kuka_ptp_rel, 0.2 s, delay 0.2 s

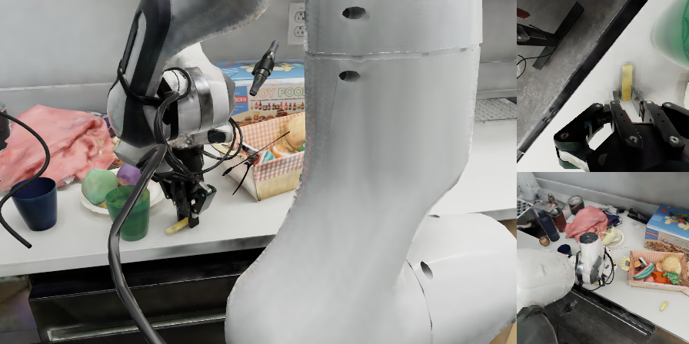R joints 16 11 3 -135 -3 146 68, 487 177 211, 0 0 -100, 71 70 0, 26. Camera -262 130 727, 86 -10 -49, -12 -99 0

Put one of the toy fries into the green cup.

PTP_REL {A1 0.10, A2 -0.04, A3 -0.02, A4 0.05, A5 -0.76, A6 -0.18, A7 0.68}
GRIP(0.0)
